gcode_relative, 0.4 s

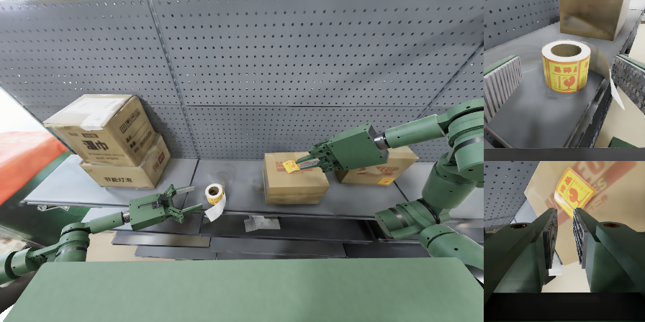R 475 -195 192, 40 50 -77, -47 -61 -64, 15. L 432 179 64, 46 -85 -26, -88 -48 0, 82. Base. Head 0 49. Camera 111 1 609, 67 1 -74, -1 -100 -2

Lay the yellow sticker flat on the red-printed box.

T1 G91 G1 X-26.9 Y-33.1 Z9.4 A0.2 B0.2 C0.2 S36.1
T2 G91 G1 X0.0 Y0.0 Z0.0 A0.0 B0.0 C0.0 S84.6
